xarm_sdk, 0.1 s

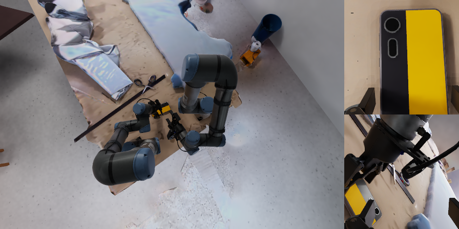R 84 -39 175, 94 6 -32, 31 -49 81, 87. L 183 10 11, -4 -33 -94, -99 12 0, 87. Camera -56 13 1163, 13 -8 -99, -50 -87 0
right.set_servo_cartesian([84.2, -39.0, 174.8, 111.7, -28.7, 83.0])
right.set_gripper_position(849)
left.set_servo_cartesian([182.7, 9.9, 10.8, -179.9, -19.5, -96.7])
left.set_gripper_position(847)

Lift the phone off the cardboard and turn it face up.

right.set_servo_cartesian([84.3, -39.0, 174.8, 111.7, -28.7, 82.9])
right.set_gripper_position(850)
left.set_servo_cartesian([181.8, 10.5, 9.5, -180.0, -19.5, -96.7])
left.set_gripper_position(810)
